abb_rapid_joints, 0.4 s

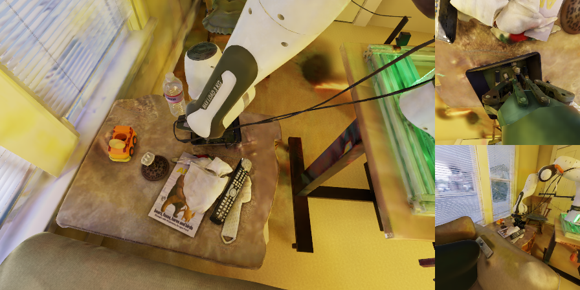R joints 18 66 -16 -101 48 161 63, 568 -16 35, 0 0 -100, 100 -10 0, 14. Camera 496 383 721, 4 -45 -89, -100 -9 0
MoveAbsJ [18.3,66.1,-15.5,-101.4,47.5,160.8,62.8], vmax, fine, tool0;
g_MoveTo 13.6;

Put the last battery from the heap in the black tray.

MoveAbsJ [22.6,61.1,-20.6,-104.0,44.7,156.2,68.6], vmax, fine, tool0;
g_MoveTo 28.5;
